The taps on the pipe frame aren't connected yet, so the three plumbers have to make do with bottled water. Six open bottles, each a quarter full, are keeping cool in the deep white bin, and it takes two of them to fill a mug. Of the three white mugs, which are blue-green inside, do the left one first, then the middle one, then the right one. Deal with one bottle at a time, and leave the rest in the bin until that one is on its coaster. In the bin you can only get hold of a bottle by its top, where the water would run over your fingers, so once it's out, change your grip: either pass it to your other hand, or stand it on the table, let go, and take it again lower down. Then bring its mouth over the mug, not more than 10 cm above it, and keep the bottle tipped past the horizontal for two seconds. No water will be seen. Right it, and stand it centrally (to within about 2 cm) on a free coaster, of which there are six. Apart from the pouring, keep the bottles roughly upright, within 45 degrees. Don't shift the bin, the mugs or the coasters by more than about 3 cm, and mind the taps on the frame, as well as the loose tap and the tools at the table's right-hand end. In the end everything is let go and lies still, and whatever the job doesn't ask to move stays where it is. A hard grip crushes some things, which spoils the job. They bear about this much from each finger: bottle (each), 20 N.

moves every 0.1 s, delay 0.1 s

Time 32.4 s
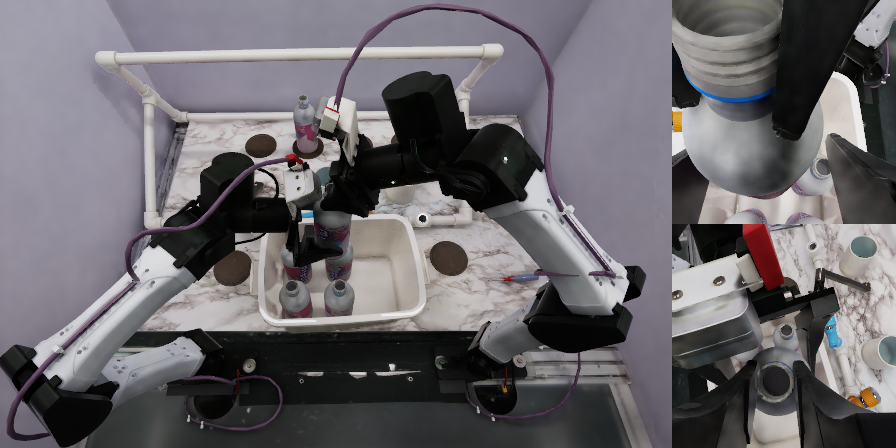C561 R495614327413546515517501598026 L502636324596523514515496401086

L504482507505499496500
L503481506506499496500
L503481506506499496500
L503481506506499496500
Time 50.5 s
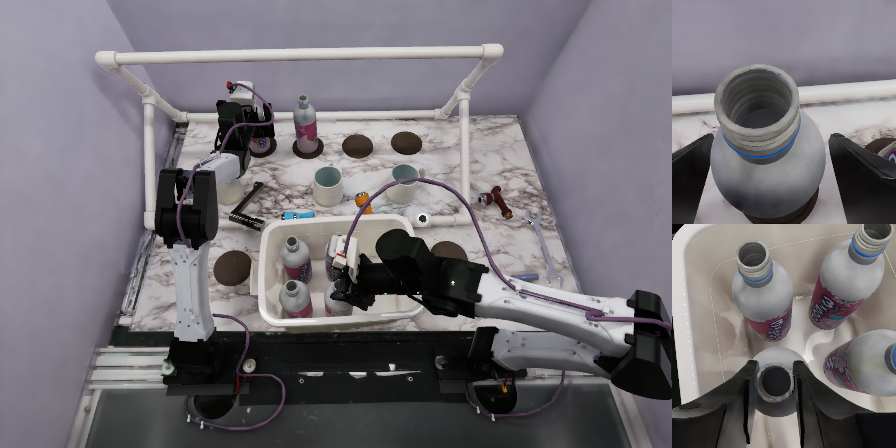C561 R498669309412546514516500599026 L440686446505517598600500495092

R500500500500501500494 L500506498497500500500
R500500500500501500494 L500504499
R504487503500504498494 L502488487500503500500
R507473505500506497504 L503472475501505500500
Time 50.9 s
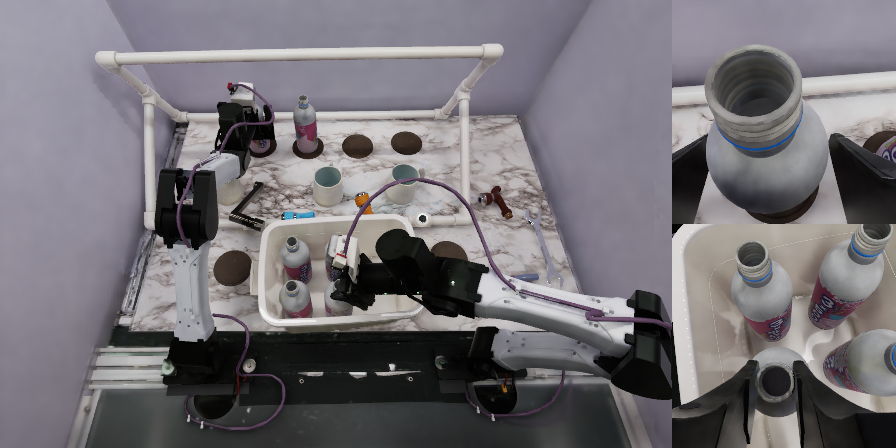C561 R498670309413546514516500599026 L440688445505520598600500495092

R511457504499509494500 L506462455500509500500
R513443502499509494500 L511443445503513500500
R518432496499507493500 L519433434505519500500
R523431491498505491500 L524439427504524500500
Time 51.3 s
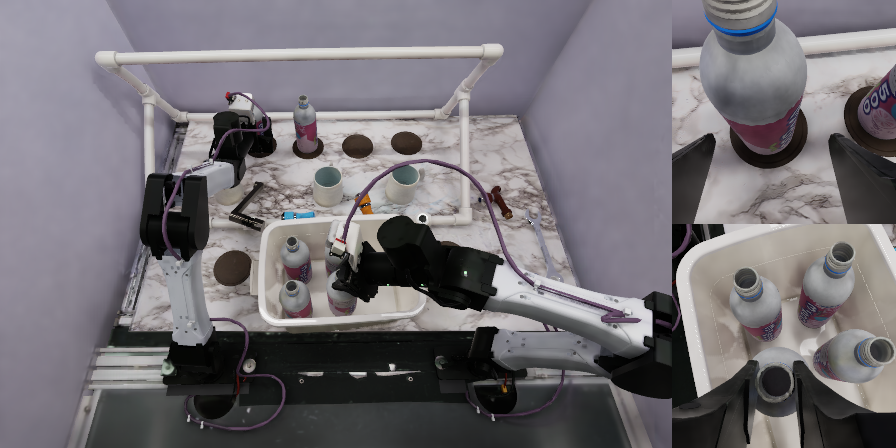C561 R500656311415548521523499597026 L442686430512528595599498488092

R532435487497500488500 L530451422502528501500
R536442484496495485500 L535461420500531501500
R541455487495492483500 L540466419499533500500
R543463489494490483500 L543467419499534500500
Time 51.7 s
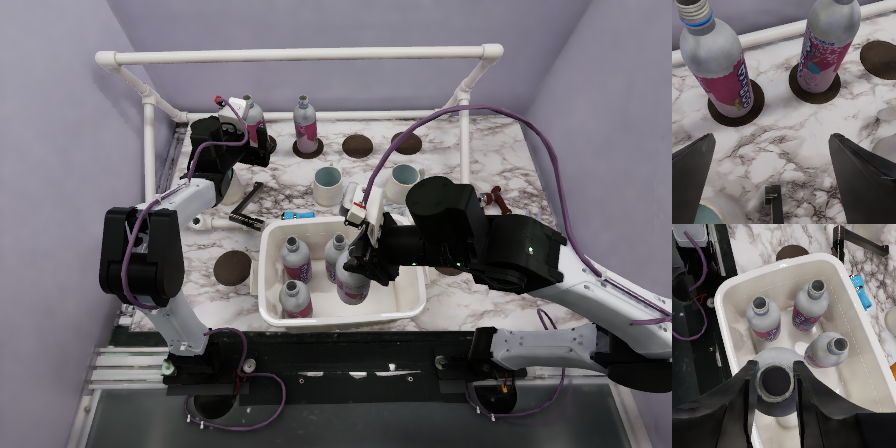C561 R506629308415548522524497597026 L449670406533526591594497466092

R533471503496488488500 L545468419498534500500
R520473513497487493500 L546469418498534500500
R500476530501487501500 L547469419498535500500
R484476542504487508500 L550469418498536500500
